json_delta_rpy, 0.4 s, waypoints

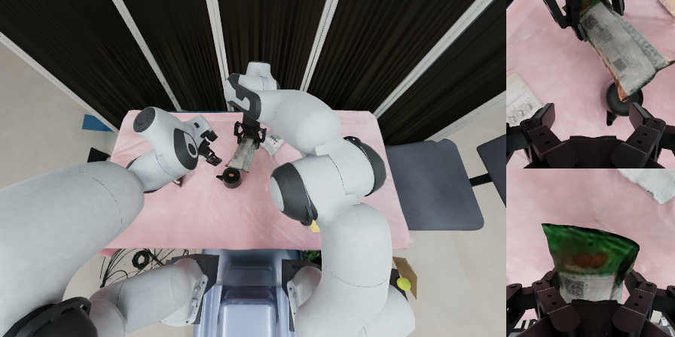R 555 28 113, -51 11 -85, -25 -97 2, 73. L 470 158 190, 22 -27 -94, -77 -63 0, 85. Camera 142 -28 851, 37 3 -93, 6 -100 -1

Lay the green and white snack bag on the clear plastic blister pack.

{"right": {"position": {"x": 1.5, "y": 4.2, "z": 7.4}, "rotation": {"roll": 1.5, "pitch": 1.7, "yaw": -10.1}}, "left": {"position": {"x": 27.5, "y": -48.7, "z": -6.6}, "rotation": {"roll": 2.5, "pitch": 2.4, "yaw": 9.0}}}
